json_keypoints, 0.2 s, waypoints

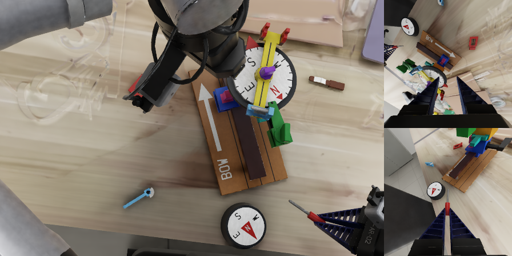R 128 -93 74, 15 74 -66, 86 -43 -29, 11. L 343 136 195, -5 -22 -97, 57 79 -21, 47. Camera 126 220 847, 17 -10 -98, 9 -99 12
{"right": {"points": [110.1, -181.9, 152.4, 114.6, -86.6, 78.1, 141.5, -100.1, 69.0]}, "left": {"points": [348.6, 162.4, 311.4, 361.5, 162.1, 187.6, 323.5, 109.3, 201.6]}}

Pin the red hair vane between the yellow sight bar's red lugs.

{"right": {"points": [183.7, -191.6, 180.2, 193.2, -82.1, 131.1, 202.3, -91.4, 116.0]}, "left": {"points": [308.5, 227.0, 231.2, 344.9, 232.0, 112.1, 307.1, 177.0, 117.1]}}
